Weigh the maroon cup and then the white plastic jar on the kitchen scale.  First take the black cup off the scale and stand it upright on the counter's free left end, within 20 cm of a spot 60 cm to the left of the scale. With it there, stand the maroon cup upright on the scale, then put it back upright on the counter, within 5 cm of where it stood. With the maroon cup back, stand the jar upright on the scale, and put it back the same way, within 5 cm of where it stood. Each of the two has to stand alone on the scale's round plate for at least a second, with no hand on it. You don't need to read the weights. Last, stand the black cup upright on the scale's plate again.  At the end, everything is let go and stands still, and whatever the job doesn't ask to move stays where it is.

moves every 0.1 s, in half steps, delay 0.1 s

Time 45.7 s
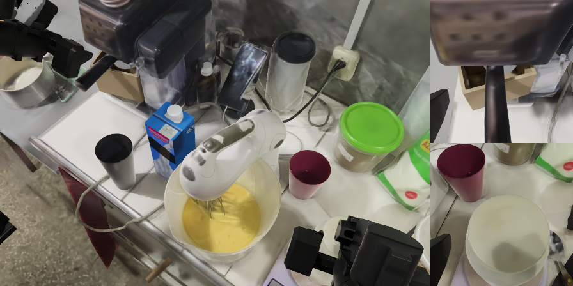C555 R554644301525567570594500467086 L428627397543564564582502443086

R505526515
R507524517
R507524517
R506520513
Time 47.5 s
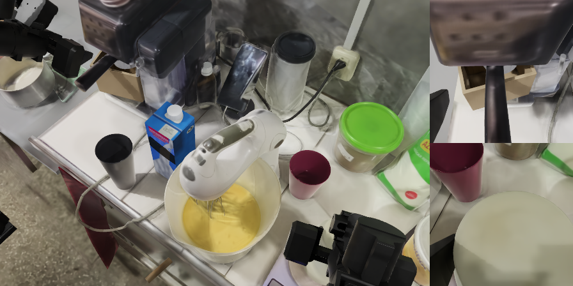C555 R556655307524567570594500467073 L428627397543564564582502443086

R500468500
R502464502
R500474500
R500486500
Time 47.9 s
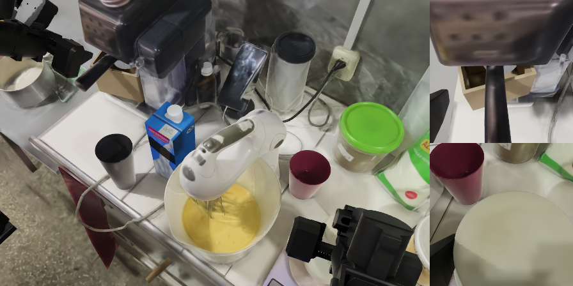C555 R556650307524568569594500467073 L428627397543564564582502443086

R500496502
R500496502
R500494500
R500492500
R500496502
hold
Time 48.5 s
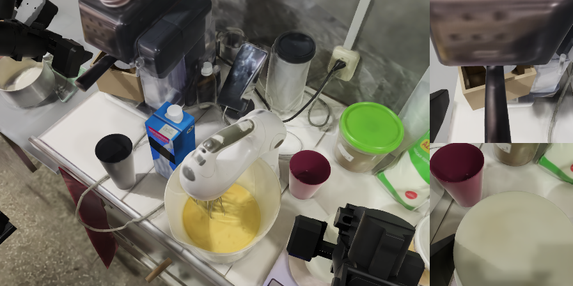C555 R556649307525567570594500467073 L428627397543564564582502443086

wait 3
R507498507
R527492528500504500490
R552490556502510500490
R573496577500512500490
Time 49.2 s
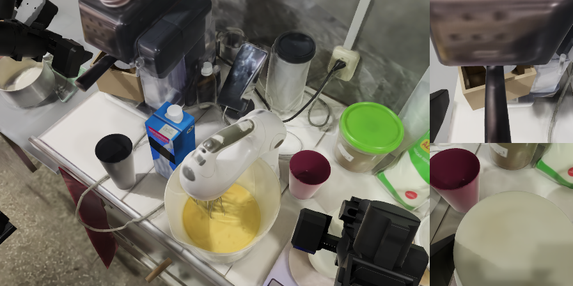C555 R560648311526568569594500465073 L428627397543564564582502443086

R589506587500512500490
R597514585500512500490
R594524578500512500490
R577524560500510500490
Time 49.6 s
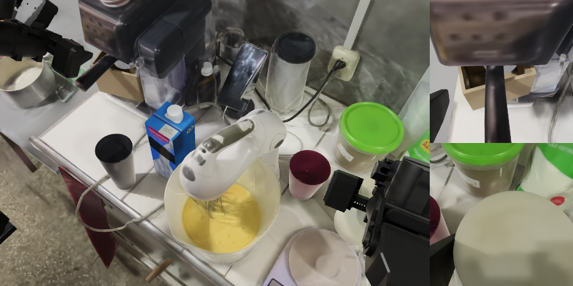C555 R578651328532568566590500457073 L428627397543564564582502443086

R549518537500506500490
R521506515
R503498506
hold
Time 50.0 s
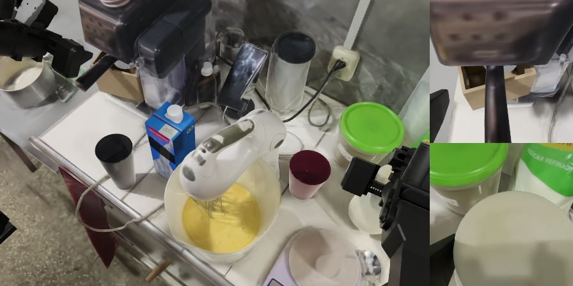C555 R586654334534568565589500454073 L428627397543564564582502443086

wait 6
R500512500
R500524500
R500532500
R500530500
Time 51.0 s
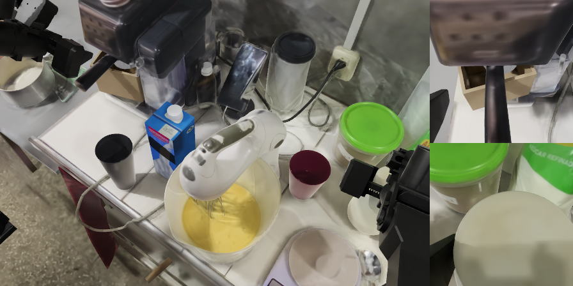C555 R586657334534568565589500454073 L428627397543564564582502443086

R500520500
R500514498
R500510500
R502506500502500500514
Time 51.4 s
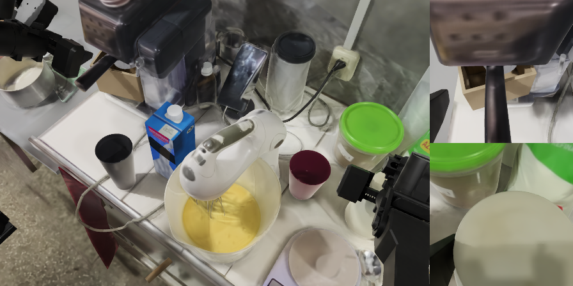C555 R586661334534568565589500454073 L428627397543564564582502443086

R500504500500500500513
R500502498500500500511
hold
R498504498
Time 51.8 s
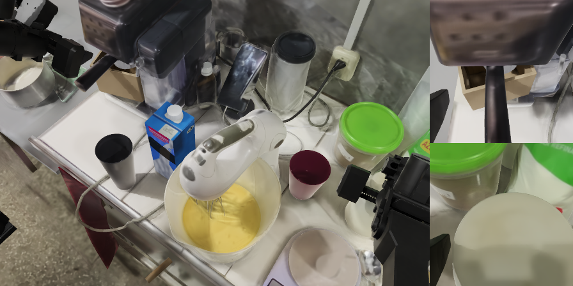C555 R586661334534567566589500454086 L428627397543564564582502443086

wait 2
R498504500
R497492494
R494480487
R493476485
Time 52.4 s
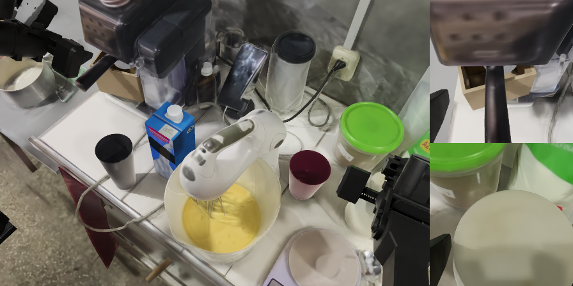C555 R586660333534567566589500454086 L428627397543564564582502443086

R493474485
R494482489
R494478489
R496476487
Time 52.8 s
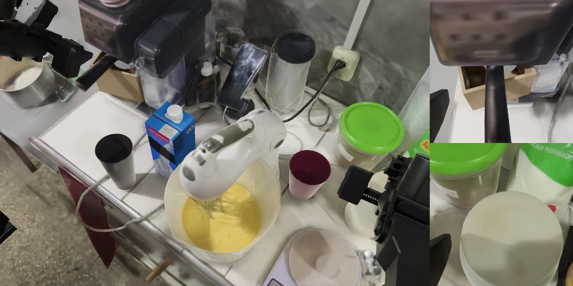C555 R584656331534567566589500454086 L428627397543564564582502443086

R493474485
R493474485
R494480489
R497488496
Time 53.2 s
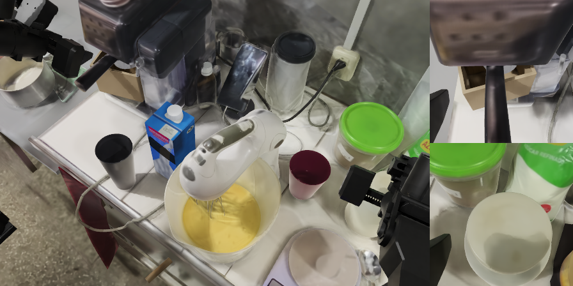C555 R583651328534567566589500454086 L428627397543564564582502443086

hold
hold
hold
R490492512502498500500
R460468541506492501500
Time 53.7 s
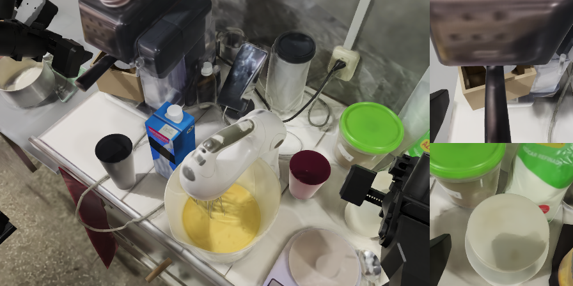C555 R583650328534567566589500454086 L428627397543564564582502443086

R415438577514484502500
R369410605523476502500
R326390614527472504500
R286372606530466509500
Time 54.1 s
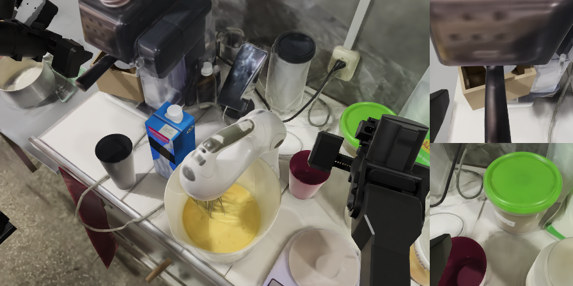C555 R563637344524559577594505466086 L428627397543564564582502443086

R256366582531464513500
R241366553529462518500
R244372520528462522500
R269386489524464522500
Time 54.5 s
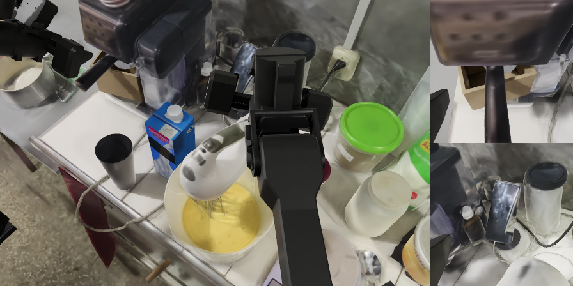C555 R514610360498543590598519493086 L428627397543564564582502443086

R301404470520468521500
R352428465513478516500
R413456474508486511500
R468486491503494504500
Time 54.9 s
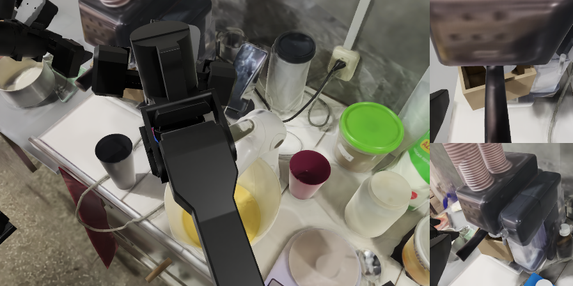C555 R477593355475530592594531515086 L428627397543564564582502443086

R494502501
hold
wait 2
R481536507491500497500
R435626523473502484500
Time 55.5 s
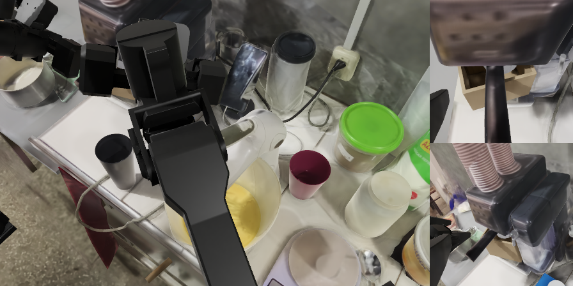C555 R475592354474529592593531517086 L428627397543564564582502443086

R385726525454502467500
R361784503448500452500
R378766475455498449500
R424678470472498462500
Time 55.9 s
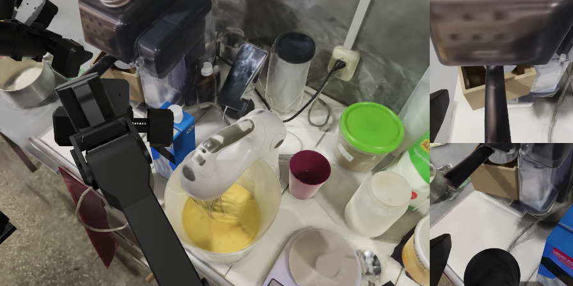C555 R453637355485560579599511511086 L428627397543564564582502443086

R471572484489500484500
R496508499
R502494502
hold
